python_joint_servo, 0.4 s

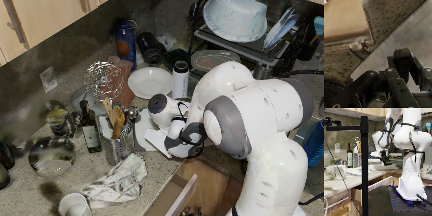R joints 18 9 3 -142 -52 150 113, 476 137 211, 28 -30 -91, 73 68 0, 26. Camera -274 239 1206, 68 -1 -73, -2 -100 0
arm.servo_j([0.322, 0.153, 0.049, -2.478, -0.910, 2.614, 1.977])
arm.gripper.move(0.026)

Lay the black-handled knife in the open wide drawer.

arm.servo_j([0.320, 0.140, 0.062, -2.471, -0.895, 2.589, 1.959])
arm.gripper.move(0.000)
